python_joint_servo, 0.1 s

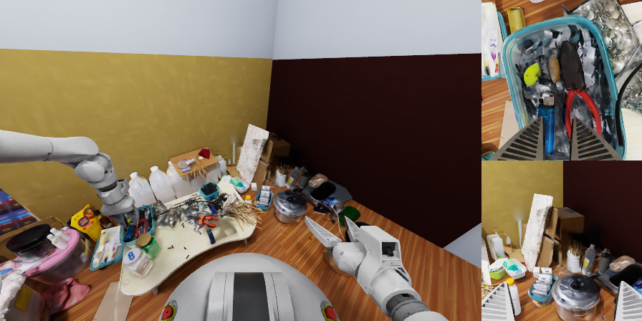R joints -128 4 8 -164 5 -16 6, 336 -262 271, 94 -1 -34, -1 -100 1, 119. L joints -62 64 149 -70 -135 54 20, 438 532 92, 2 7 -100, 30 -95 -6, 31. Base. Camera 36 24 706, 84 0 -55, 0 -100 0
right.servo_j([-2.235, 0.069, 0.144, -2.860, 0.086, -0.276, 0.102])
right.gripper.move(0.119)
left.servo_j([-1.080, 1.112, 2.602, -1.222, -2.361, 0.942, 0.344])
left.gripper.move(0.031)
base.move(0.000, 0.000, 0.000)

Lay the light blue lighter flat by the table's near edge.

left.servo_j([-1.096, 1.132, 2.611, -1.242, -2.303, 0.944, 0.312])
left.gripper.move(0.032)
